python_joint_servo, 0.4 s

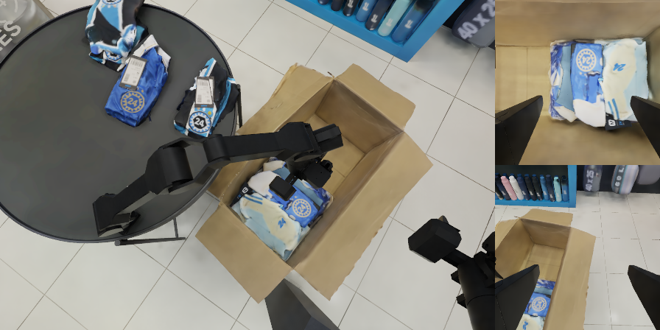R joints 0 69 73 -45 0 -1, 347 -308 287, 76 0 -65, 2 -100 2, 86. L joints -39 139 109 -50 13 58, 367 -36 -5, -1 -29 -96, -99 13 -3, 86. Camera 147 0 753, 21 14 -97, 55 -84 0
right.servo_j([0.008, 1.207, 1.278, -0.785, 0.002, -0.023])
right.gripper.move(0.086)
left.servo_j([-0.676, 2.427, 1.899, -0.865, 0.232, 1.005])
left.gripper.move(0.086)

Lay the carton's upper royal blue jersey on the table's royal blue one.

left.servo_j([-0.675, 2.503, 1.917, -0.807, 0.233, 1.011])
